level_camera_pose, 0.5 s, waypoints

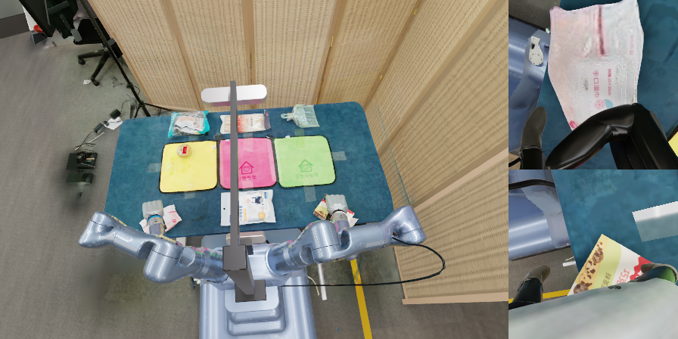R 301 1164 383, -21 98 -5, 17 8 98, 104, tips 4 67 145, 4 161 145, -14 84 91, -31 83 84, -45 82 69. L -441 1177 366, 16 99 0, -42 6 91, 102, tips 12 64 141, 20 157 143, 32 81 98, 42 80 77, 56 83 63. Camera 1236, -2 89 46, 100 2 0
R575791346479598495517508598104t500500500i500500500m500500500r500500500l500500500 L390794342516599500458506591102t500500500i500500500m500500500r500500500l500500500

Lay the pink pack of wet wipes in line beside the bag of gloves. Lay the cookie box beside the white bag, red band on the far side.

R583791347477597506546505588104 L386795341516599504450504586102
